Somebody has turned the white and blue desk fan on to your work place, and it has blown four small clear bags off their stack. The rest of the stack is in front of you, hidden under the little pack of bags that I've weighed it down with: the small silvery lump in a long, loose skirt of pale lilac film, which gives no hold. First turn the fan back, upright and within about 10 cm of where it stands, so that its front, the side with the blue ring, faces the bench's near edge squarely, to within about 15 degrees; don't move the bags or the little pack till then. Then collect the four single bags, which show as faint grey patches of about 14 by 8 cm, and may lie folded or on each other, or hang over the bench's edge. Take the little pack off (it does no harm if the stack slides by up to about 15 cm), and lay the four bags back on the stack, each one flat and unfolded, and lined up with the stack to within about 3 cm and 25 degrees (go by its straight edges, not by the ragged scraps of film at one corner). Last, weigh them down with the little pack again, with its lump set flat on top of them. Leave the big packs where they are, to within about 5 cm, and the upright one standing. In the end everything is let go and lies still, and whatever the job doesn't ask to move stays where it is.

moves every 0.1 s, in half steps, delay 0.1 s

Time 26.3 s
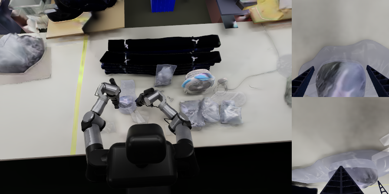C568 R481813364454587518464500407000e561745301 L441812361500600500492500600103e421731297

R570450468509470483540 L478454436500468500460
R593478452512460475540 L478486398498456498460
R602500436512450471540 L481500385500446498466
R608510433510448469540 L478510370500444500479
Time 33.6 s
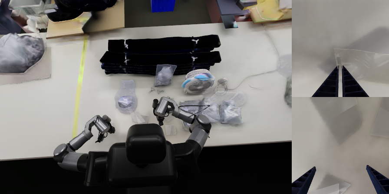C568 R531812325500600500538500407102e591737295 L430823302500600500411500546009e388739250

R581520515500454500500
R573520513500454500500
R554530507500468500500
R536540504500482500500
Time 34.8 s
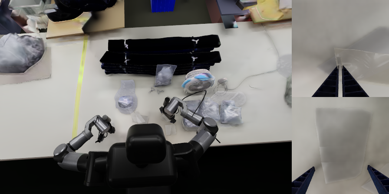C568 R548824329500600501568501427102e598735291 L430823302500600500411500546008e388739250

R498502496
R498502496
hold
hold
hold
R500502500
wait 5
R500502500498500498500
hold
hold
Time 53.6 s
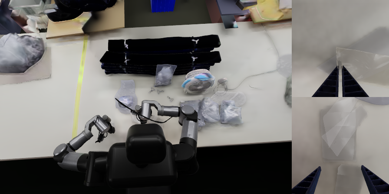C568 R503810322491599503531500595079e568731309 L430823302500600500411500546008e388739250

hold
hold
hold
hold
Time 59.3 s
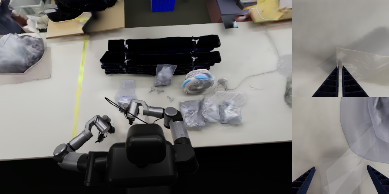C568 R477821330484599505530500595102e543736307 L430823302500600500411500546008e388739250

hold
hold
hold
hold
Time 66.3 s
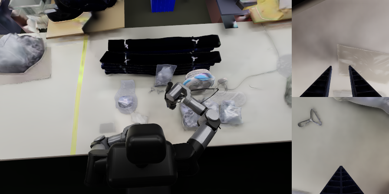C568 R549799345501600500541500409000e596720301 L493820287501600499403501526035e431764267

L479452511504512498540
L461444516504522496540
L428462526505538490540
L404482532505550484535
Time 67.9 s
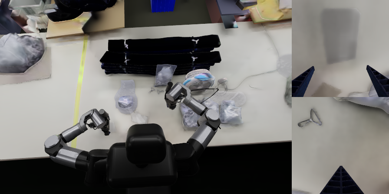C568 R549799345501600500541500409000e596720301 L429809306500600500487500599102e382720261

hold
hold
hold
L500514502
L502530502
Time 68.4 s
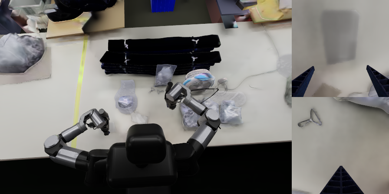C568 R549799345501600500541500409000e596720301 L428810307500600500487500599102e383721261

L504550500
L504566498
L502554496
L500536496
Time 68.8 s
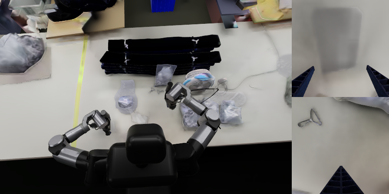C568 R549799345501600500541500409000e596720301 L429820307500600500487500599102e384727261

L500522498
L502516496
L502508498
L500504498
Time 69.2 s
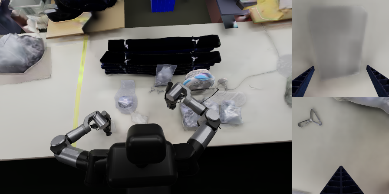C568 R549799345501600500541500409000e596720301 L429823307500600500487500599102e385729261

hold
hold
L502504498
L502506498
L502506498
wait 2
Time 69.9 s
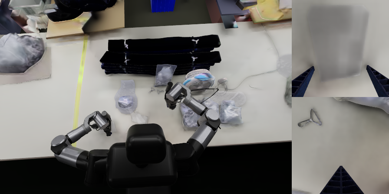C568 R549799345501600500541500409000e596720301 L429824307500600500487500599102e385729261

hold
hold
L500502500498500500500
hold
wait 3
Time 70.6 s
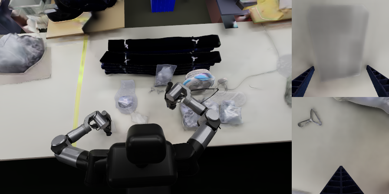C568 R549799345501600500541500409000e596720301 L429824307501600500487500599102e386729261

L500500498500500500475
L500500498500500500475
L500500498500500500486
L500500500500500500495
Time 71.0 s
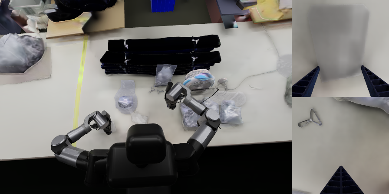C568 R549799345501600500541500409000e596720301 L429824307501600500487500599082e386729261

L500500500500500500495
L500500500500500500495
L510492505500500500505
L519484511
L541480525500504498500
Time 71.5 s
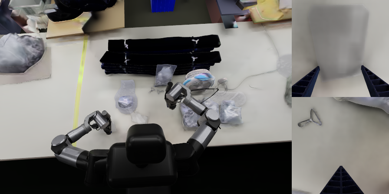C568 R549799345501600500541500409000e596720301 L430823307500600499487501599082e387730263

L554480531500506496500
L566482540502506496500
L571482545502506496500
L575480547502506496500
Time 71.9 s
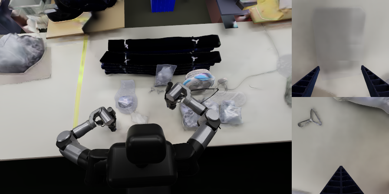C568 R549799345501600500541500409000e596720301 L444819315503600500491500600082e393734271

L573482547500506496500
L576482539500508496500e555528546
L576482535500510496500e557526542
L582482529500516496500
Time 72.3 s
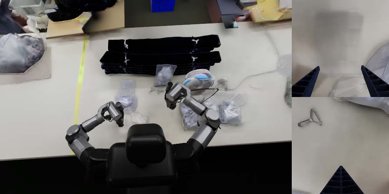C568 R549799345501600500541500409000e596720301 L460816322506600499497501600082e404739281

L583482523502520496500
L585488511500524496500
L584494505500524496500
L580504501500522498500
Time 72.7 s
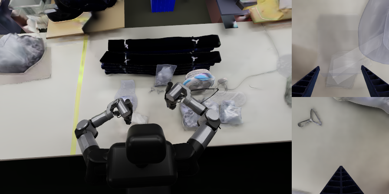C568 R549799345501600500541500409000e596720301 L478814325509600499514500599082e416741288

L572514499500520500500
L560522498500516500500
L548526497500512500500
L532522496500508500500
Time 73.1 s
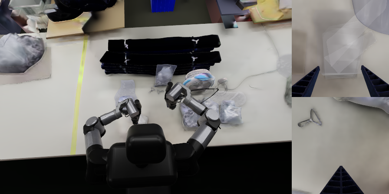C568 R549799345501600500541500409000e596720301 L491818324509600497526500597082e426743292

L524518498
L512510501502502500521
L504502502502502500521
L500498502500500500513
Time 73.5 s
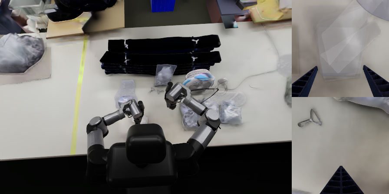C568 R549799345501600500541500409000e596720301 L494821323509600497528500596095e429744293

hold
hold
hold
hold
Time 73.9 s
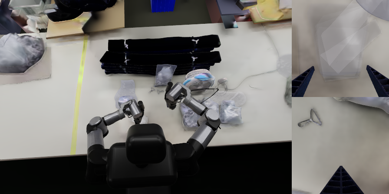C568 R549799345501600500541500409000e596720301 L494821324509600498528500596103e429744293

hold
hold
hold
hold
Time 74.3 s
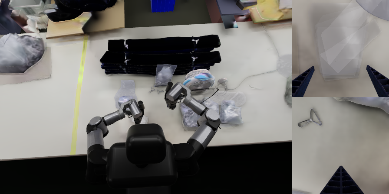C568 R549799345501600500541500409000e596720301 L494820324509600497528500596103e429744293

hold
hold
hold
hold
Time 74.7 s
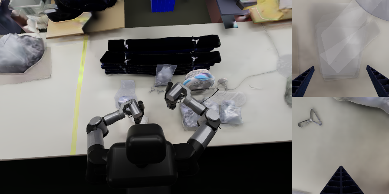C568 R549799345501600500541500409000e596720301 L494820324509600497528500596103e429744293

hold
L500480500
L500462500
L486456471504512504460
L468460438505522508460
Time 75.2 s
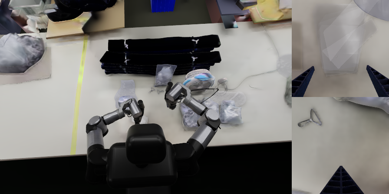C568 R549799345501600500541500409000e596720301 L493815323508600497529500596096e428743293

L461480417503526508460
L457496413503526508466
L468502434504520506479
L483502457502512504493
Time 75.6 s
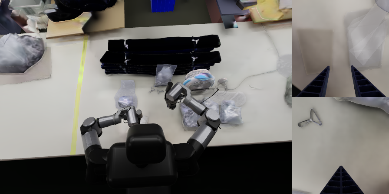C568 R549799345501600500541500409000e596720301 L484811306502600500546499589037e419741291

L491502481e490484507
L496502494e493484510
hold
hold
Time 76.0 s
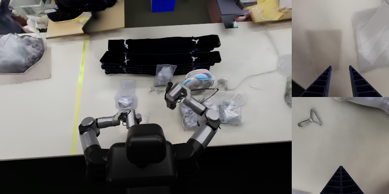C568 R549799345501600500541500409000e596720301 L483811304500600500547500588036e418740291

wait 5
L500514500
L502526498
L500544498
L502556498
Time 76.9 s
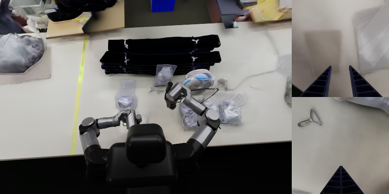C568 R549799345501600500541500409000e596720301 L484816304501600501548499588036e418742290

L498546496
L500530496
L502518498
L500514498
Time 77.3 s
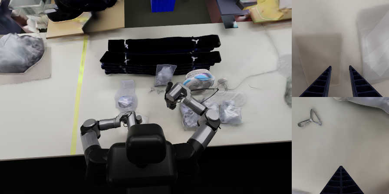C568 R549799345501600500541500409000e596720301 L484823304501600500548499588036e419744288

L500508498
hold
hold
hold
L500502498500500500463
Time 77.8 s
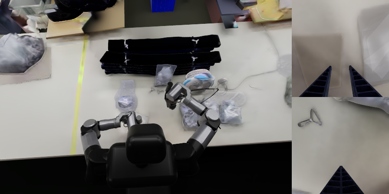C568 R549799345501600500541500409000e596720301 L484824304501600500548499588036e419744288

L500500498500500500463
L500500500500500500478
L498502498498500500492
L498502498498500500492
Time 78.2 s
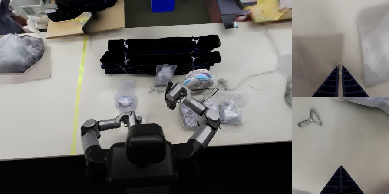C568 R549799345501600500541500409000e596720301 L484824304501600501548499588009e419745288

L500500500500500500492
hold
hold
L500484500
L500466502
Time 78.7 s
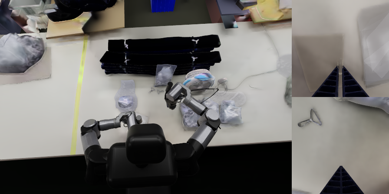C568 R549799345501600500541500409000e596720301 L484823303501600500548500588009e419744288

L503442512
L503428516
L500428530502490500492
L497434544502480500492
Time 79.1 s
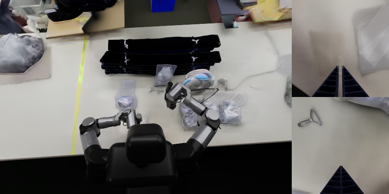C568 R549799345501600500541500409000e596720301 L484811306500600499545501589009e418740292

L498456560502476498492
L499476572502472500492e506464526
L509498575500482500492e522470529
L515514579
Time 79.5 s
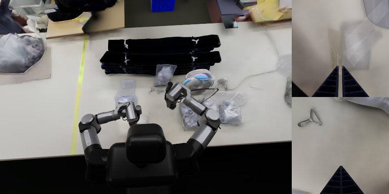C568 R549799345501600500541500409000e596720301 L484805317501600499531500595009e420735295

L520532567
L520540563
L515544551
L510544539
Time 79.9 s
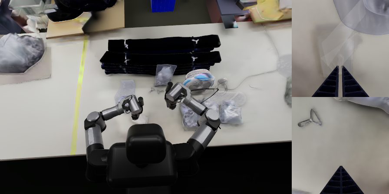C568 R549799345501600500541500409000e596720301 L488813330501600499531500595009e429735299

L504536524
L503528516
L503514510502500500528
L502504504502500500528
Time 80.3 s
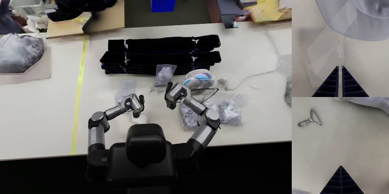C568 R549799345501600500541500409000e596720301 L489820335501600500530500595015e434737299

L502498502500500500520
hold
hold
hold
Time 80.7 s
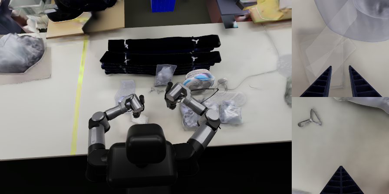C568 R549799345501600500541500409000e596720301 L489820335500600500530500595035e434736299

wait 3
R484502505502506502500 L500482500
R467504510504512506500 L500466500
R429510520505522516500 L487438509502498500540
R400514530507532522500 L475418514502496500540
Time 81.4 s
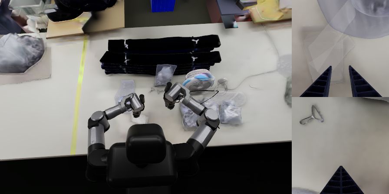C568 R542799348495600503531504405000e593723302 L488813335500600499530501595050e431734300

R382516533504538526500 L439444538502486498540
R378516532504540528500 L410478554502478498534
R376518532502540528500 L388498561500474502522
R376518532500538530500e438554502 L388502561500474500508
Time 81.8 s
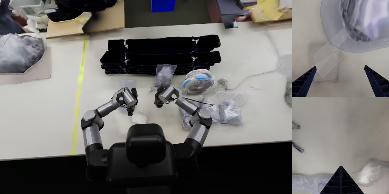C568 R516803355477597510500510401000e584730304 L472805344501600500518500598102e423729300

R378518534498538530500e432554498 L386504563500472500500
R380518532494538532500 L386504563500472500500
R396514527494532528500 L402502554500476500500
R416514523495526522500 L417500547500480500500
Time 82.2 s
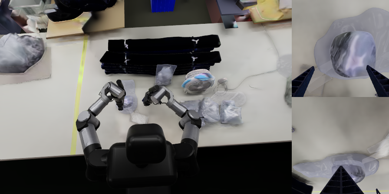C568 R491806362460590517472505404000e571739304 L450806357501600500501500600102e419726299

R443510516495516514500 L446500531500488500500e508500504
R465506510497510510500 L467500518500490500500
R484500507500506504500 L488502505
R494500500 L492502501
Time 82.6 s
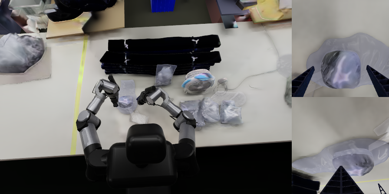C568 R483807365454587519463501407000e565742303 L442806361501600500494500600102e420726300

hold
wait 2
R494518502 L500520500
R488536501500498500500 L502538500
R482560499 L502566498
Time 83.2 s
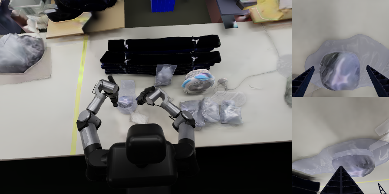C568 R481811365454587518464501407000e562743303 L443809362501600500494500600102e422727300

R478576499 L502584498500498502500
R478558497 L508564495
R480534497 L512536497
R476510500 L516516501
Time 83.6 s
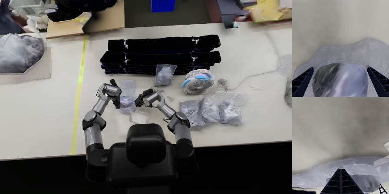C568 R477822364455587518464501407000e554744302 L445821361501600500493500600102e428731300

R478502499 L518504501
R488500501 L510500503500500500477
R494500502 L504500502500500500477
L502500500500500500483
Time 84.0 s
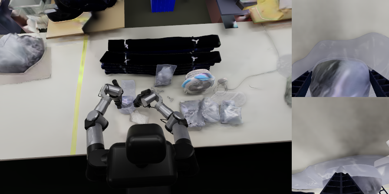C568 R474823364455587518464500407000e551744302 L447822361501600500493500600095e430731301

R496498500 L502500500500500500486
L502500500500500500487
L502500500500500500487
hold
R498480500 L500482500
R498464500 L500466500
R515450477502504502500 L517452483500508500490
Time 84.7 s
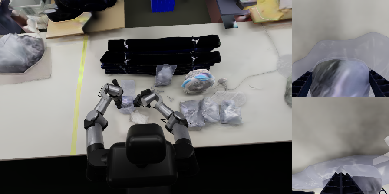C568 R474819364455587518464500407000e556745301 L447819361500600500492500600094e427731300

R535444452502510502500 L536444464500514500490
R558470411500518500500 L564468434500524498490
R573492384500524500500 L580492415500530498490
R581502367500524500500 L588502401500534500490
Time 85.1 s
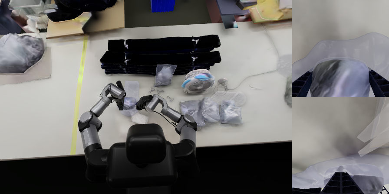C568 R484812353457587524452501412000e571748296 L456812352501600500503500600094e420731298

R579498367500526502500 L588500401500534500490
R566500382500524502500 L576502415500530500490
R554502399498522502500e543532390 L565504428500526500490e513526491
R534516434498514502500e521524415 L543516453500516500490e513526491
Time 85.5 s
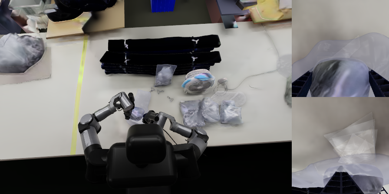C568 R499813328463587533436502423000e588755276 L473812334500600500525500597094e419735295

R520530461498508502500 L526530470500508498490
R509532485 L513532489
R503532492 L506530494
R508518497 L502516498500500500514
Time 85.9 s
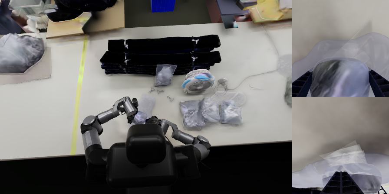C568 R503818322464587534432501427000e591758265 L478818329500600501530499595094e421739293

R517506491 L502506498498500500510
R514500495 L502502500500500500507
R508502499
R504504500
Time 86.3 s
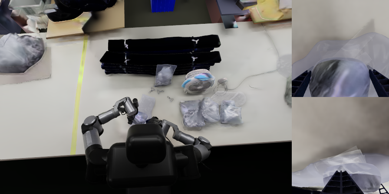C568 R505819321464587534432500426000e593757264 L478819328501600500530500595103e422740293

R504504500
R504502498
R504502498
R504502500
R504502500
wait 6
R514490497 L486488505
R526480494 L471478508
R538446500500498500540 L467440510
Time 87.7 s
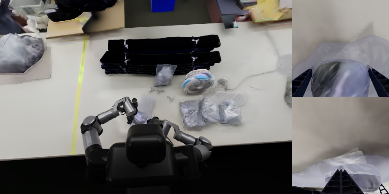C568 R508817320464587534432501427000e596754265 L475817329500600500530500595103e419738293

R546416509500498500540 L471408510
R568412532497480488540 L445404519
R587422544489462477540e551404577 L413416517
R589432558493464478540e536414562 L407436516
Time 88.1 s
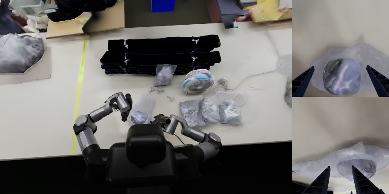C568 R522802323468592522445501416058e606742271 L462799331500600500530500595103e410730292

R575446549495472484540 L421454513
R550466531495482490529 L447472507e463460488
R531480522498490494515 L468482504e474464492
R513492509498494498505 L486490503
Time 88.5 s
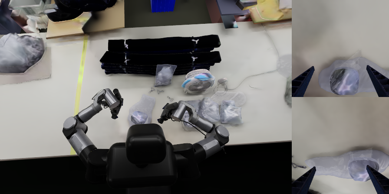C568 R533795329473595514458502409100e610731279 L450793333500600500530500595103e401723289

R504496506 L496496500
R498498504
hold
hold
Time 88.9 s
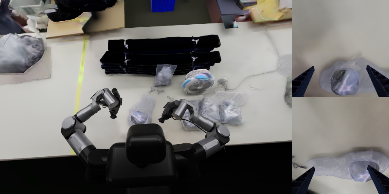C568 R535794330473595513459501409102e610730280 L449792333500600500530500595103e400721289

hold
hold
hold
hold
